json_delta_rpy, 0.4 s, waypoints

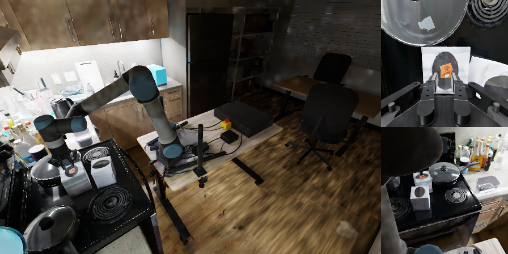R 564 -153 175, 0 0 -100, -99 14 -1, 26. Camera 568 789 885, -58 -58 -56, -71 71 0

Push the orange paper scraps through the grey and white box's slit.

{"arm": {"position": {"x": -0.8, "y": -0.7, "z": -28.4}, "rotation": {"roll": 0.2, "pitch": 0.3, "yaw": -0.1}, "grip": 0.30}}
